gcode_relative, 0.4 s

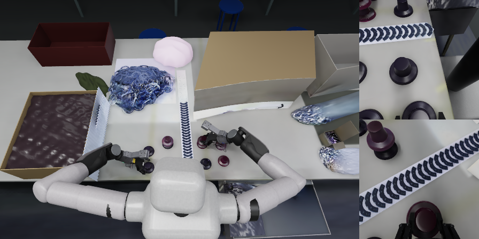R 439 -146 82, 30 52 -80, 87 -49 0, 38. L 271 199 40, -2 -60 -80, -100 4 0, 70. Camera -87 19 1252, 49 -1 -87, 2 -100 2

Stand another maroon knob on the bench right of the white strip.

T1 G91 G1 X22.0 Y-1.3 Z28.0 A-0.2 B0.1 C-3.4 S22.0
T2 G91 G1 X2.6 Y-38.3 Z32.7 A-0.3 B-0.1 C1.7 S70.1
